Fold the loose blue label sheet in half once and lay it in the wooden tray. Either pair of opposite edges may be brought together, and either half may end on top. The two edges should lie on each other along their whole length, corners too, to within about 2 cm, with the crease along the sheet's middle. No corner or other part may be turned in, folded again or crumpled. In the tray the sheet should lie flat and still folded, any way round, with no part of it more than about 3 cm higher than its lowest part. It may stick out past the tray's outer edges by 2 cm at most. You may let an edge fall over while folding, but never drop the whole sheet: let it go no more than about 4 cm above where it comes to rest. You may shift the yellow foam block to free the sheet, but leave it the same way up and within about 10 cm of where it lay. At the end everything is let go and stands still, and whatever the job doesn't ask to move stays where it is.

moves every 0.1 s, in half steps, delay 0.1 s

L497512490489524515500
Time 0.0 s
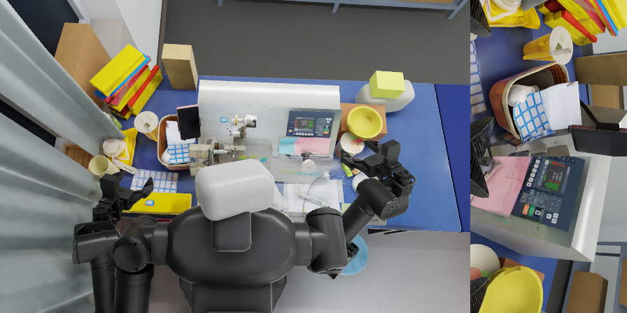C572 R609773355469558575593501537092e574767254 L414777326521559578597498475092e420734198

L497526482478548531500
L491530478472556540500
L495530478472558538500e355416552
L495530478472558538500e368410568
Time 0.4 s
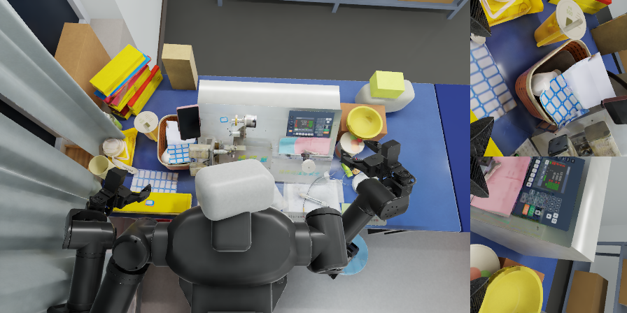C572 R609773355469558575593501537092e574767254 L413782322529578556580512441092e399724205

L493532476472558538500
L495532476472558538500
L495532476472558538500
L497530476472558536500
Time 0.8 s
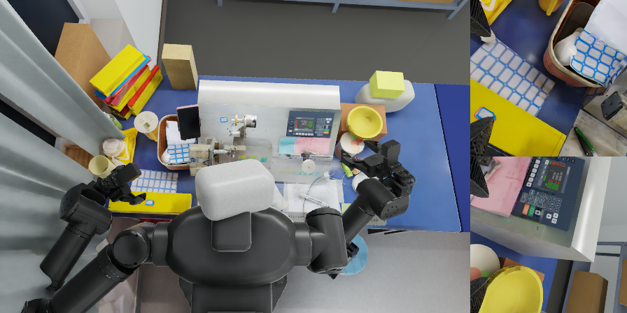C572 R609773355469558575593501537092e574767254 L412789318523593527544515411092e377708223

L495530476472558536500
L495530478472558536500
L497532476472558536500
L501520486483534521500
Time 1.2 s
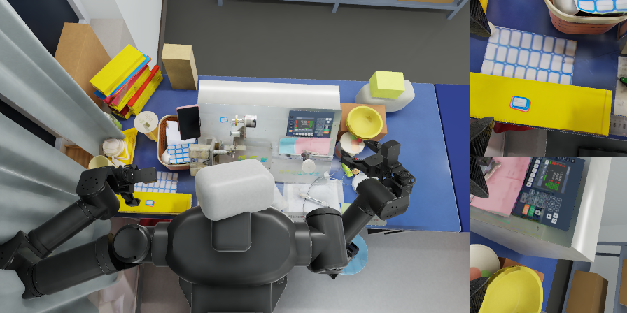C572 R609773355469558575593501537092e574767254 L409794313502600502501502400092e368700243

L506508494494510504500
hold
hold
hold
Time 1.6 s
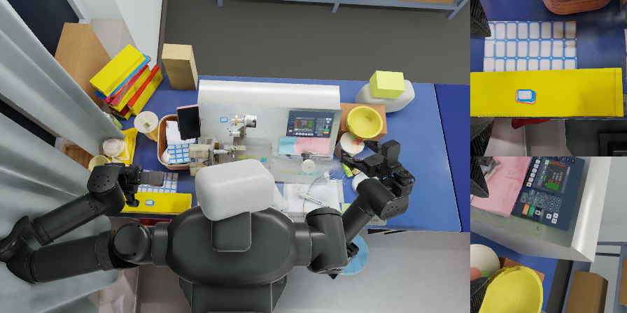C572 R609773355469558575593501537092e574767254 L410795313500600500497500400092e367699251

hold
L503528488
L511554477
L514562467
L511540477
L507532482
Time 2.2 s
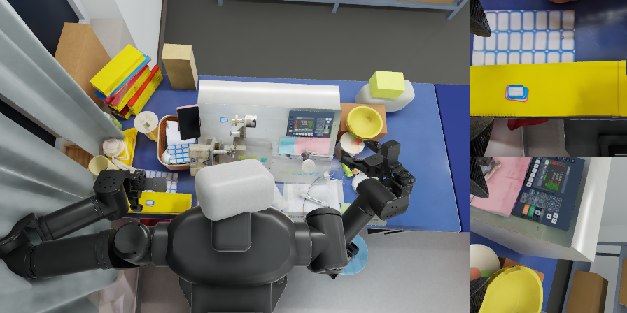C572 R609773355469558575593501537092e574767254 L412805309500600500497500400092e366700253

L507532486
L507532484
L507526488
L505520490
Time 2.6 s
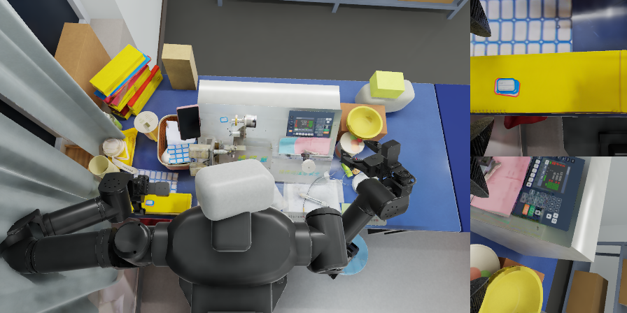C572 R609773355469558575593501537092e574767254 L413811307500600500497500400092e366701256

L505516490
L504514492
L504512494
L502510496
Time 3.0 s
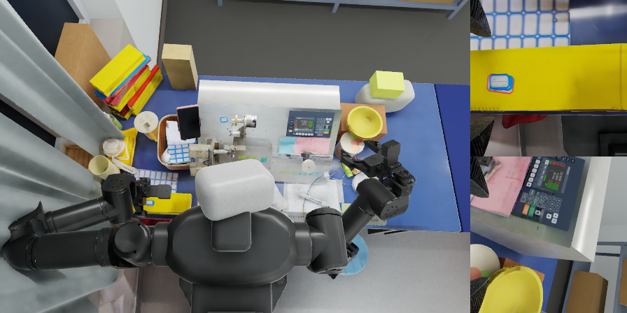C572 R609773355469558575593501537092e574767254 L414813305500600500497500400092e366701258

L502510496
L502510494
L504508494
L502506496
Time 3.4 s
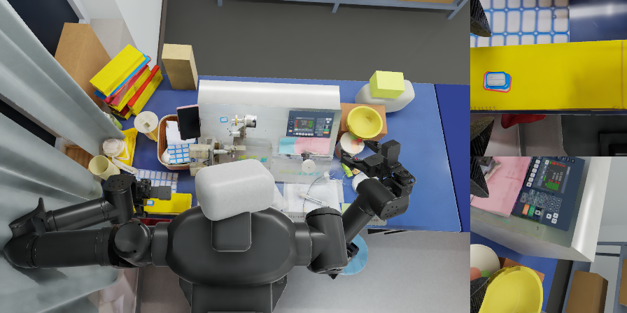C572 R609773355469558575593501537092e574767254 L414815305500600500497500400092e366702259

hold
hold
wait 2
L502512500
L502520500
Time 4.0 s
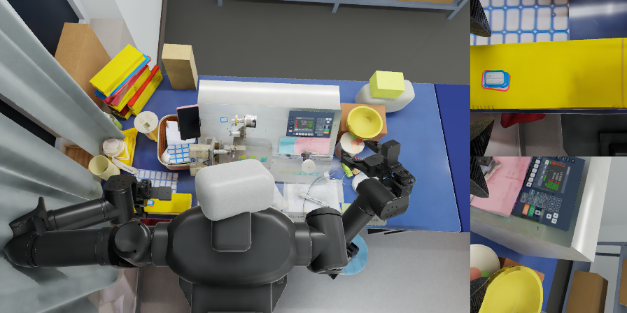C572 R609773355469558575593501537092e574767254 L414816305500600500497500400092e367702260

L500522500
L498512500
L498510500500498500500
L500512500
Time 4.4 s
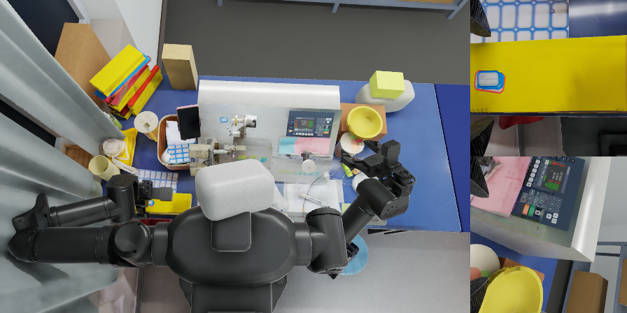C572 R609773355469558575593501537092e574767254 L414819305500600500497500400092e367703263

L498512500
L498510498
L500510498
L500510500
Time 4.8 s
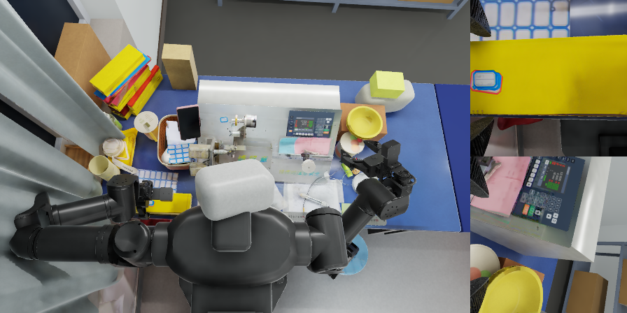C572 R609773355469558575593501537092e574767254 L414822304500600500498500400092e367703265

L500508500
L500504500500498500483
L500502500500498500483
L498500502500500500486
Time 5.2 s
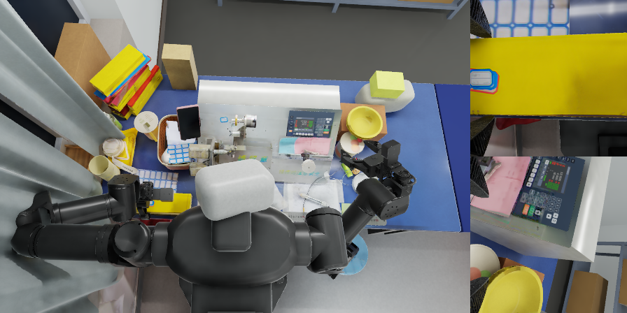C572 R609773355469558575593501537092e574767254 L414823304500600500498500400082e367703266

L500500502500500500493
L498500502500500500494
L498498502500500500494
L498498502500500502504
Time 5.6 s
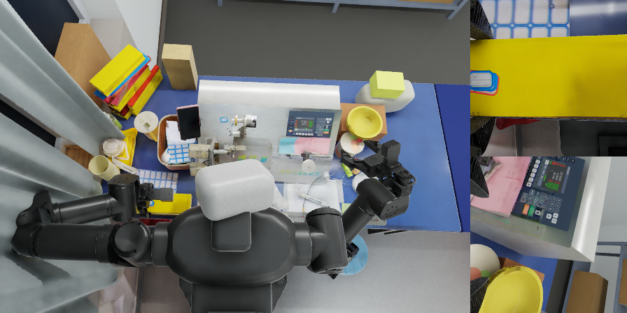C572 R609773355469558575593501537092e574767254 L414823304501600500498500400082e367703266

L500500500
hold
hold
hold
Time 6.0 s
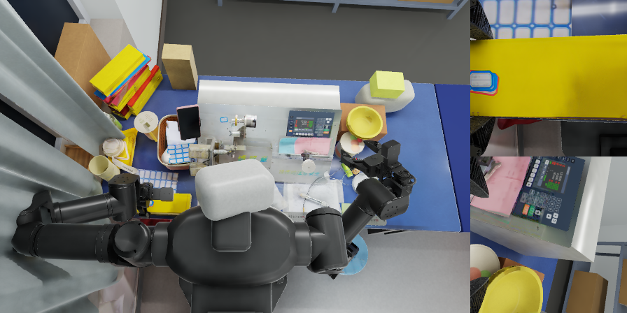C572 R609773355469558575593501537092e574767254 L414823304500600500498500400082e367703266

hold
hold
L500490498
L498478498
L497480484500508500500
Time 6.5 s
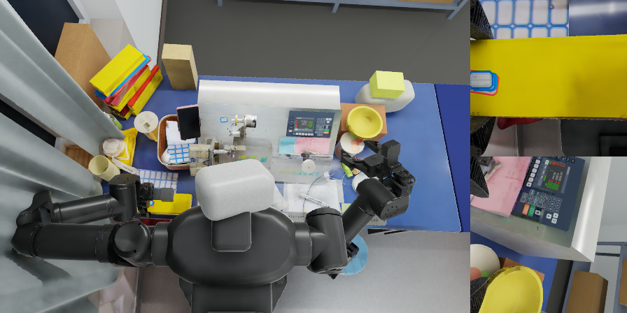C572 R609773355469558575593501537092e574767254 L414821304500600499498499400082e367703264

L497488474502514500500
L498496466498508498500
L496502470496506500500
L495506478498508500500
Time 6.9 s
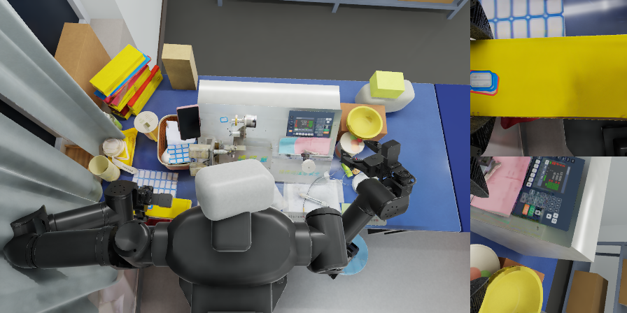C572 R609773355469558575593501537092e574767254 L414819300500600501489501401082e366702258

L497506476498508500500
L493506480498506502500
L497504484
L497506490
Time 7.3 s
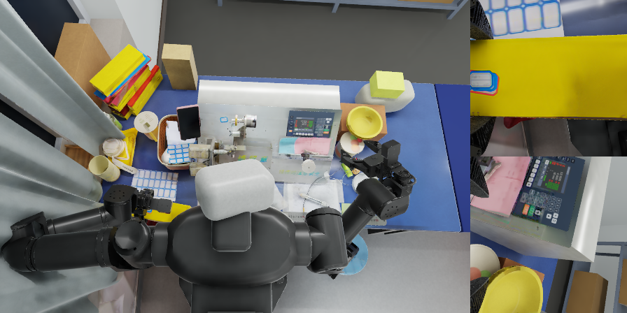C572 R609773355469558575593501537092e574767254 L414820297500600500484500401082e366702256

L498510496
L498512498
L496510498
L496508498
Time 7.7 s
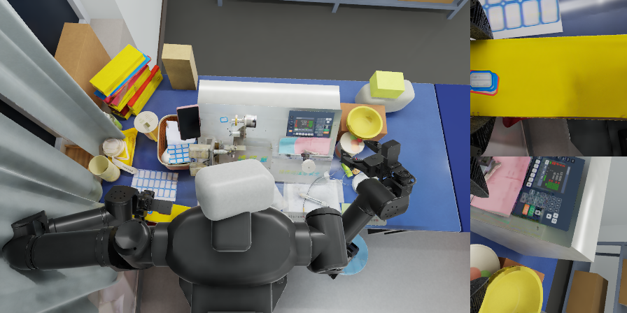C572 R609773355469558575593501537092e574767254 L414822296500600500484500401082e366702256

L496504498500500500514
L498502500500500500512
L496502500500500500510
L496502500500500500505
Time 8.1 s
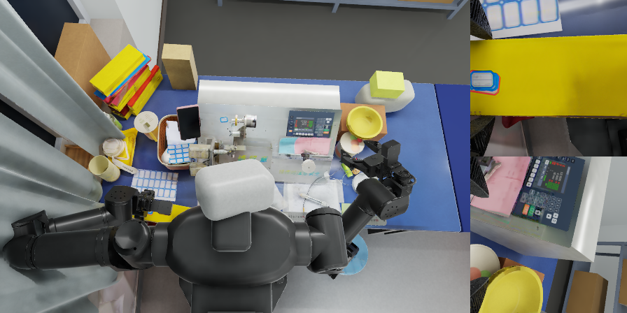C572 R609773355469558575593501537092e574767254 L414822296501600500483500401091e366702257

L494500500
hold
hold
hold
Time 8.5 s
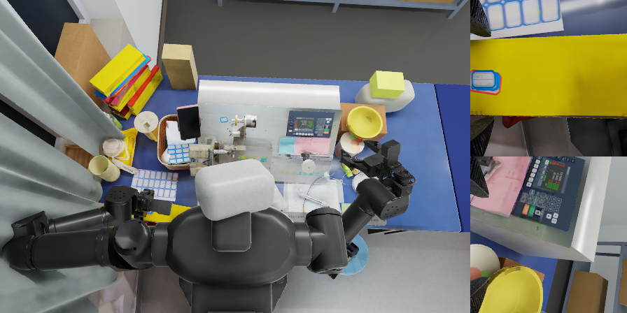C572 R609773355469558575593501537092e574767254 L413822296500600500484500401092e367701254

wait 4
L502458502
L504416504
L521438525508472494489
L532476540511444487489
L541494546511438487479
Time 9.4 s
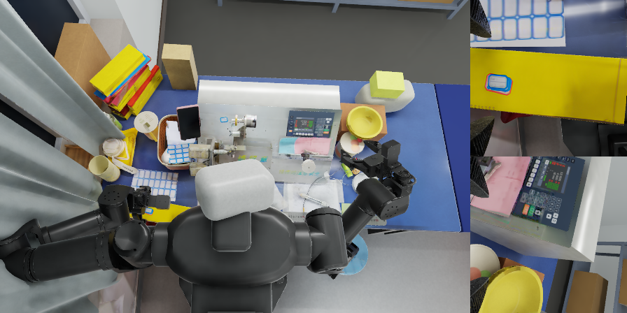C572 R609773355469558575593501537092e574767254 L416812299504600502505502400086e367701251

L543494554513440487483
L543494558515436487478
L540496564515428487484e500490578
L540494568515418487478e503474584
